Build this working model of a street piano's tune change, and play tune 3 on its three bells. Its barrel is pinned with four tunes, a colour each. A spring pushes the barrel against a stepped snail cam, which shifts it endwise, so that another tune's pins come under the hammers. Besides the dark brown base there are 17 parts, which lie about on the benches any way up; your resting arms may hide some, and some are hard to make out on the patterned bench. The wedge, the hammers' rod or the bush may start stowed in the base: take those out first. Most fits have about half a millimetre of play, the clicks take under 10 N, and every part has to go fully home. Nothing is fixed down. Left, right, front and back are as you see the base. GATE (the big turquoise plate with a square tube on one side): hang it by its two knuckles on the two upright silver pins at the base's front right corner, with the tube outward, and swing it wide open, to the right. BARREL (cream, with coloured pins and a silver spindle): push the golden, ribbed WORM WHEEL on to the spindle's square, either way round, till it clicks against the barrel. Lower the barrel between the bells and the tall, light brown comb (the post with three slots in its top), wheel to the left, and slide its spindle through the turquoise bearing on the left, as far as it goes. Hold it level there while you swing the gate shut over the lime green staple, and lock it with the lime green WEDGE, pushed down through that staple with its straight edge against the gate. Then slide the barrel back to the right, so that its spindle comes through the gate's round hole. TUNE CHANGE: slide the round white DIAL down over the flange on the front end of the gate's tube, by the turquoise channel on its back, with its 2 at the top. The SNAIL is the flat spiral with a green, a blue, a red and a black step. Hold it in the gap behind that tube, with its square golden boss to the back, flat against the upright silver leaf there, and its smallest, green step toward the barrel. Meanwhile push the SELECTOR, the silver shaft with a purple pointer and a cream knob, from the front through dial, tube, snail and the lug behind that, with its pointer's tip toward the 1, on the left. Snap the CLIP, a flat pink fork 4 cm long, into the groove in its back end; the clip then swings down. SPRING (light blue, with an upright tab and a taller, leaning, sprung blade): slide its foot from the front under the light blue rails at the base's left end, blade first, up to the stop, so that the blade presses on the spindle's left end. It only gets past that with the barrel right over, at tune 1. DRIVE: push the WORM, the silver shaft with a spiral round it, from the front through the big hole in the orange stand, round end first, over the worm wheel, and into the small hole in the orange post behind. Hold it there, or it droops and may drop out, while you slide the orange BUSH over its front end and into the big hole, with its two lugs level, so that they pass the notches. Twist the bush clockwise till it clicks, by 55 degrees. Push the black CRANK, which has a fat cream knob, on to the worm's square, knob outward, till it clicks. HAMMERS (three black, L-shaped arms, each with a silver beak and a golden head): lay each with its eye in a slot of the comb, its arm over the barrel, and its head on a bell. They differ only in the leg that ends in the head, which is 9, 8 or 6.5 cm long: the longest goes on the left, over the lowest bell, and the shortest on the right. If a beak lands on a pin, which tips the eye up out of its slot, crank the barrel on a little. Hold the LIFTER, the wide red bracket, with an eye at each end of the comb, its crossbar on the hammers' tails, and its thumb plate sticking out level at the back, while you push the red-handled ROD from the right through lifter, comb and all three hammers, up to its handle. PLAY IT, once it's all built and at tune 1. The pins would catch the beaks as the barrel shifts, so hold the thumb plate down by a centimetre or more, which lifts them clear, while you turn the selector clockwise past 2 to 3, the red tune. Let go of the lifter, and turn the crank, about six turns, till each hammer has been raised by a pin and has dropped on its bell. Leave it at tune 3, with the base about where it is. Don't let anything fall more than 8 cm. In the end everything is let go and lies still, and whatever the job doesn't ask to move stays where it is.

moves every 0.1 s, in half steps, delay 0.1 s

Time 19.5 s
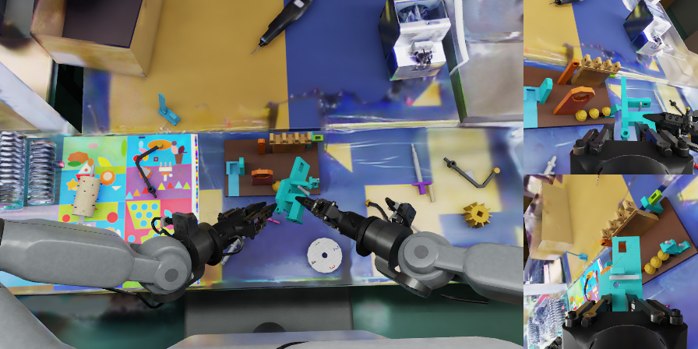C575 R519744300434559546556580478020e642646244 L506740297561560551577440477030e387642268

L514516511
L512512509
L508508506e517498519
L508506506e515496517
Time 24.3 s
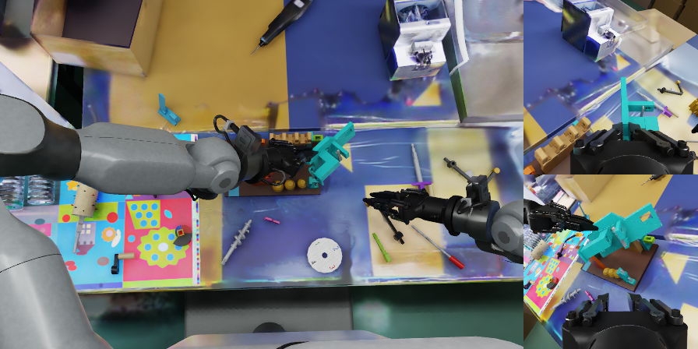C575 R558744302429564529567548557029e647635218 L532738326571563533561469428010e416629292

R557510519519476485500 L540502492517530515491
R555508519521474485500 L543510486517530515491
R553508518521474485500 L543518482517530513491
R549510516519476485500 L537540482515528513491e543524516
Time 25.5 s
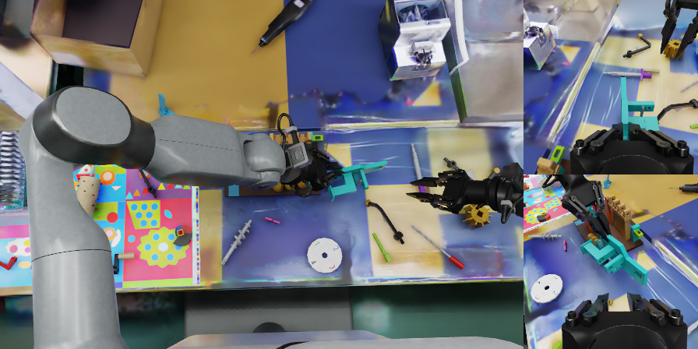C575 R582749308435573522541510591029e647636220 L549756319569570518525500403010e437639298

R514502507506492494500 L490512498e482522495
R516502507506492494500 L488514499e478524493
R512500505506494496500 L492510500
R512502507504494498500 L496506500
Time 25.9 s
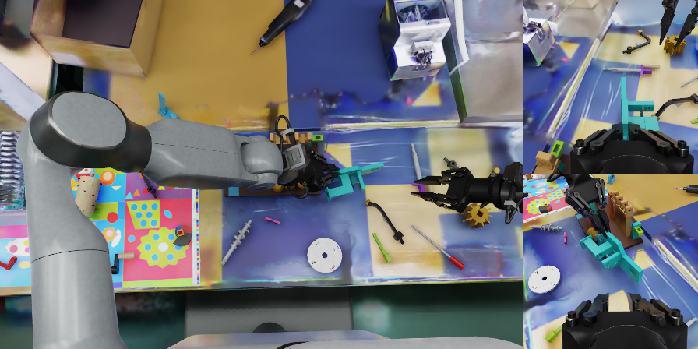C575 R585749309436574521536505593029e647636221 L547758318568571517525500403010e435642298

R512502505504496498500 L494506500
R512502505504496496500 L492508500
R510500504504494496500 L492510500
R510500504 L494508500
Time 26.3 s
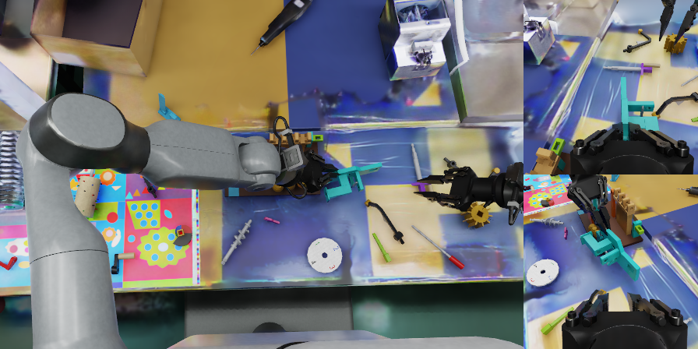C575 R587750309437575520532502595029e647636221 L547759318569571518525500403010e434642298

R504500504 L496504500e490510498
L496504500e490510498
hold
hold
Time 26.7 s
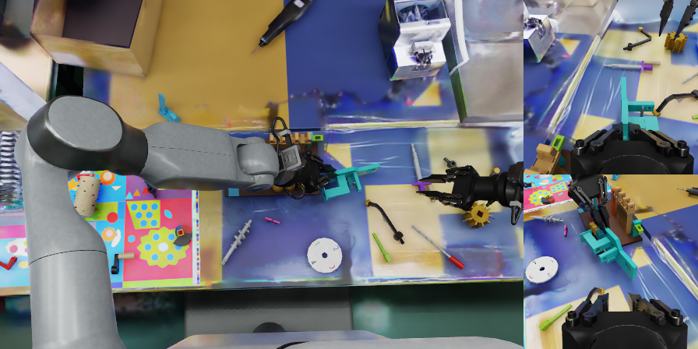C575 R588750310437575520531501595029e647636221 L546760318569571518525500403010e433644297

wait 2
L492500500
L486498497
L486498495
L492498498
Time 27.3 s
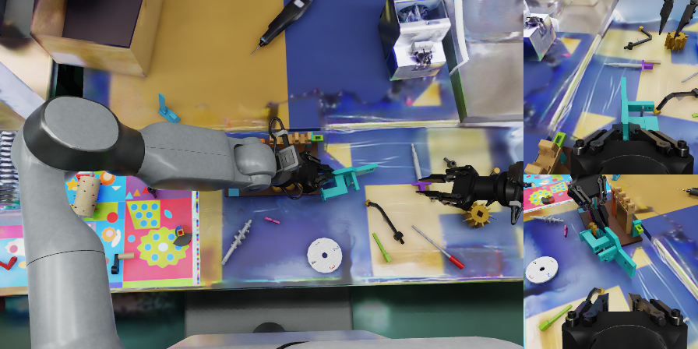C575 R588750310437575520531501595029e647636221 L544760318569571518525500403010e432644297

L492500500502502498491
L490498500
L488500497
L490498496
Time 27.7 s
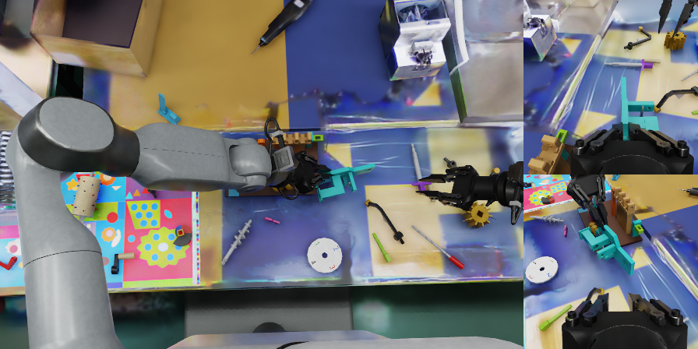C575 R588750310437575520531501595029e647636221 L543760318569570518524501403010e430643296

L490498498
L494500500
hold
hold
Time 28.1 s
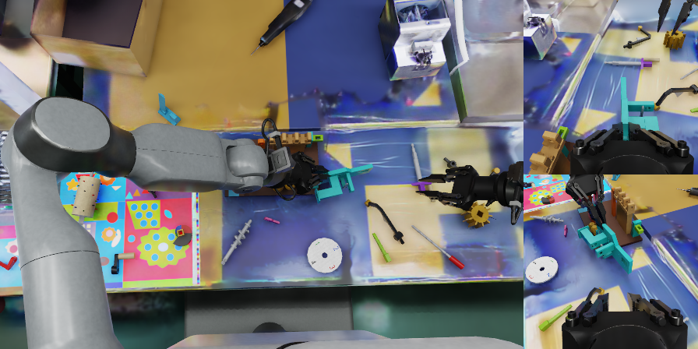C575 R588750310437575520531501595029e647636221 L541760318569570518524500403010e429643296

hold
L498504500
L498510500
L500516500
L500518498
L500512498
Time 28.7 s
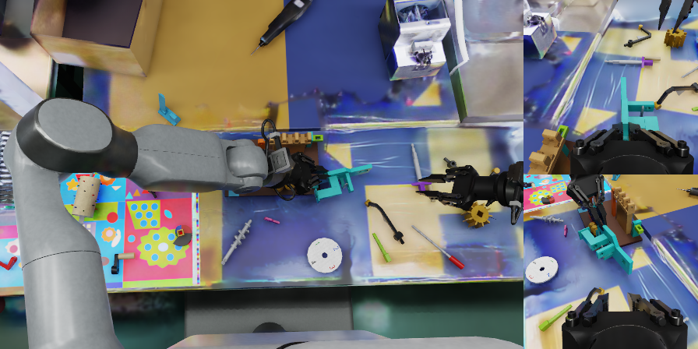C575 R588750310437575520531501595029e647636221 L541762318569570518524501403010e430644296

L498510500
L498512500500500502491
L498512500
L498512500
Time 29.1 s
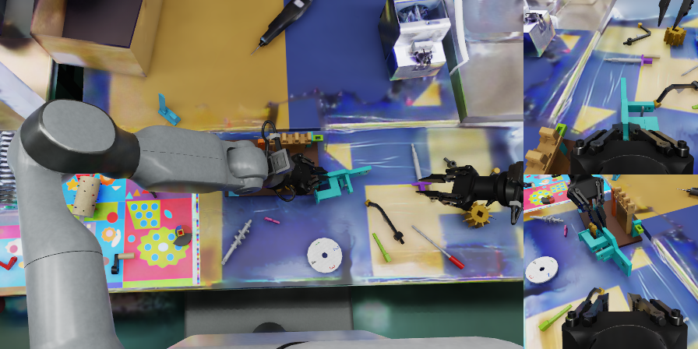C575 R588750310437575520531501595029e647636221 L541763318569570517524500403010e430645296

L498516500
L498520500
L498520500
L498518500
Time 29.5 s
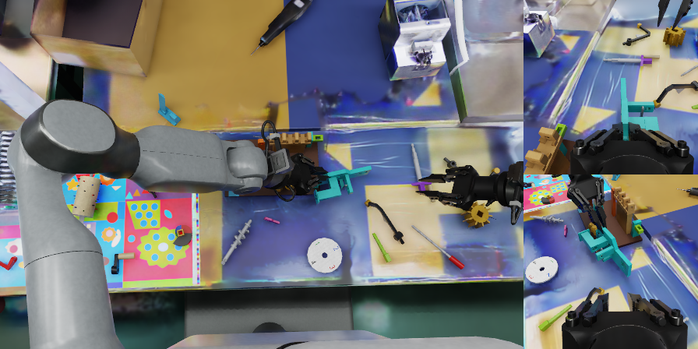C575 R588750310437575520531501595029e647636221 L541763318570570517523501403010e430645296

L498518500
L498518500
L498518500
L498518500
L498518500
L498518500
L498518500
L498518500
L498518500
L498518500
L498518500
L500510500
L500500500
L496504498
L492510496
L490512494
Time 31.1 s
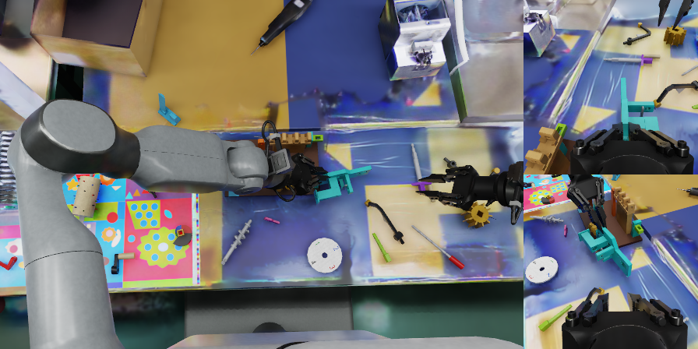C575 R588750310437575520531501595029e647636221 L541763318569570517524501403010e430645296

L488516493
L484518491
L482520489498500504491
L482518489496500506491
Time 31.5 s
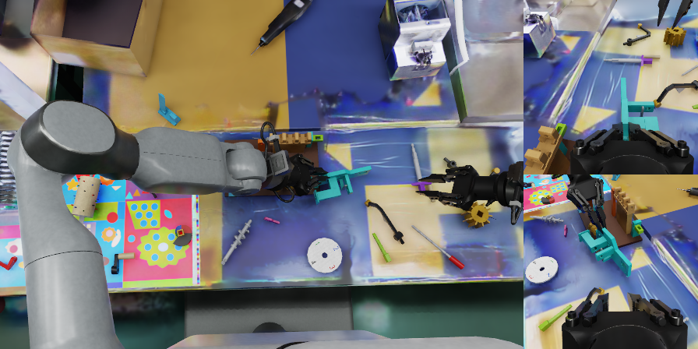C575 R588750310437575520531501595029e647636221 L541763318570569518524501403010e430646296

L486518491
L488518493
L490518496498500504491
L494516498
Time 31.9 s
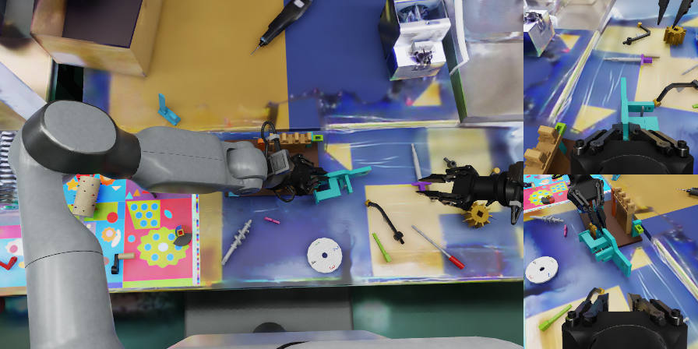C575 R588750310437575520531501595029e647636221 L541764318570570517524501403010e430646296

L496514500
L498510500
L498506500
L496506500
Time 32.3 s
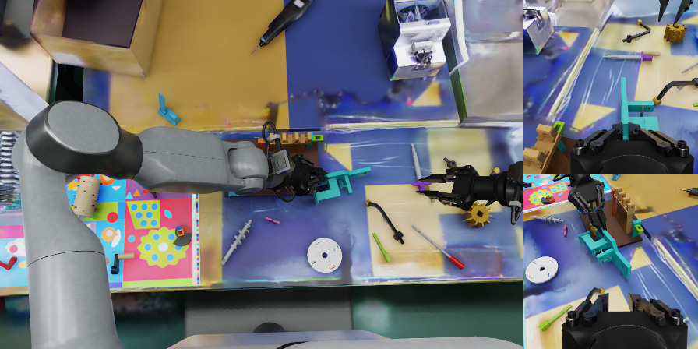C575 R588750310437575520531501595029e647636221 L541765318569570517524500403010e431646296

L496506500
L496506500
L496506500
L496506500
L498504500
L498504500
L498504500
L498504500
L498504500
L498504500
L498504500
R528512493494502490540 L498502500
R557524487487504479540 L500500500
R550516492491504484540
R552514494491504482522 L500500500500500500514
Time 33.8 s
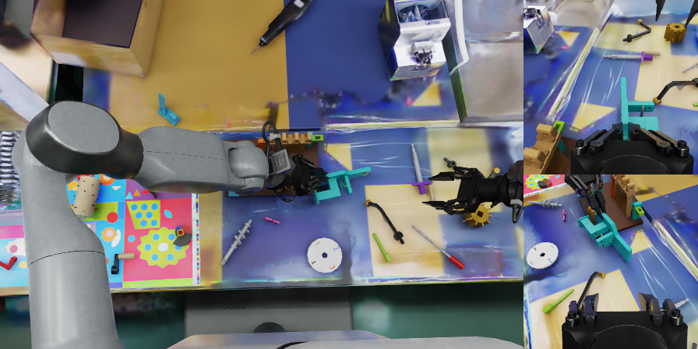C575 R594753308444581517533503594065e647636221 L541765318569571517524500403010e431646296

R563522485487506475511 L500500500500500500512
R542512494493504484500 L500498500500500500509
R540514492493504486500 L488486495
R559522487489504477500 L478474493
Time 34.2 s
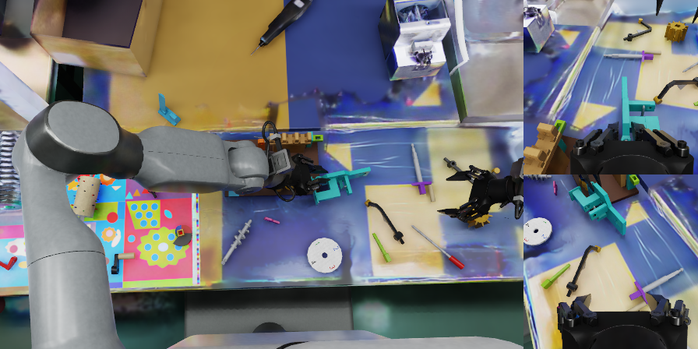C575 R605757306457589512536505593081e647636221 L541765318569571517524500403020e430646296

R542514492493502484500 L482480497
R534512496495504484500 L468476495500506502540
R550520490493504478500 L448466492500512504540
R540516492495502482500 L448464500502510504537
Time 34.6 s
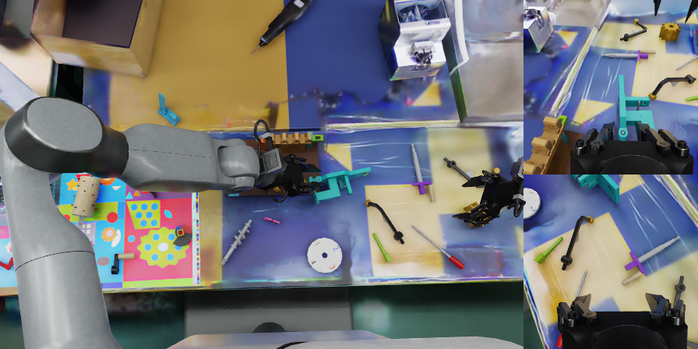C575 R615762303471595507540505591081e647636222 L535761316568572515521500402042e426641295

R538516492495504482500 L446474496502516506519
R545520488493506480500 L436482491502526510508
R537518488493504482500 L440484503502522510500
R541520486493504480500 L442484507502520508500
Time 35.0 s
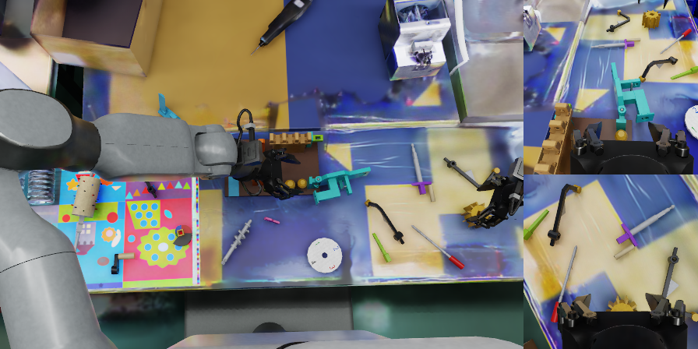C575 R625765301485599504544503590081e647637223 L522756315565576505507501400070e420631294

R549524484493504478500 L434484503502524510500
R541522484495504482500 L438486507502520510500
R520514491496502490500 L440486507502522510500
R504506494 L432490503502526510500
